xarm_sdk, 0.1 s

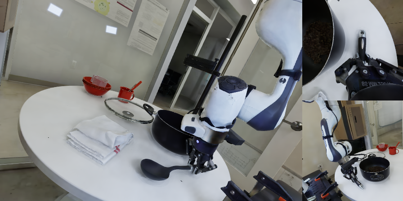R 368 -70 19, 10 -35 -93, -99 7 -14, 26. Camera 133 454 315, 72 -65 -24, -55 -75 38
arm.set_servo_cartesian([368.3, -70.0, 19.2, -171.6, -19.8, -97.0])
arm.set_gripper_position(251)

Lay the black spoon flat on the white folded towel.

arm.set_servo_cartesian([369.1, -69.5, 38.3, -171.5, -19.9, -97.1])
arm.set_gripper_position(0)
